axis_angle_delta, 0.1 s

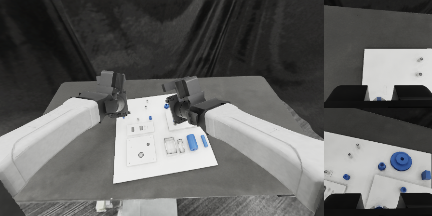R 468 -76 71, 65 25 -72, 35 -94 -1, 13. L 504 146 69, 65 9 -76, 11 -99 -2, 6. Camera 157 -11 544, 61 -2 -79, -6 -100 -2

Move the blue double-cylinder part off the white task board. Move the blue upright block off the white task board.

right position: -0.3 -2.4 4.8; rotation: 0.03 -0.28 -0.96 2.2; gripper: 0.0
left position: -0.3 3.3 4.1; rotation: -0.19 -0.92 -0.34 4.4; gripper: 0.0
